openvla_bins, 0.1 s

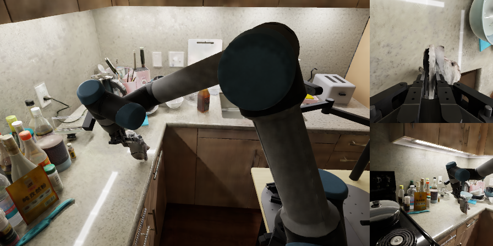R -247 57 848, 7 51 86, 9 -86 51, 13. Camera 808, 0 -85 -52

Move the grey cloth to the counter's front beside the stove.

126 138 108 119 128 128 0
